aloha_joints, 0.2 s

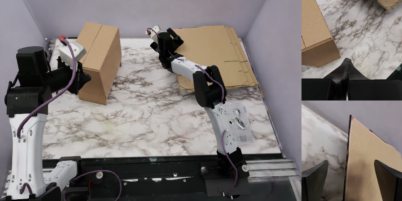R joints 25 141 110 14 33 -40, 636 -132 110, 95 -16 -27, 9 -68 73, 84. L joints 1 57 80 -54 38 20, 245 218 346, 68 -60 -42, -66 -75 0, 0. Camera -193 53 933, 50 -6 -86, -5 -100 4
[0.011, 0.996, 1.393, -0.940, 0.661, 0.344, 0.00, 0.434, 2.464, 1.915, 0.236, 0.579, -0.691, 0.95]

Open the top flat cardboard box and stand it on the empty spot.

[0.011, 0.996, 1.393, -0.940, 0.661, 0.344, 0.00, 0.432, 2.472, 1.950, 0.264, 0.551, -0.695, 0.95]
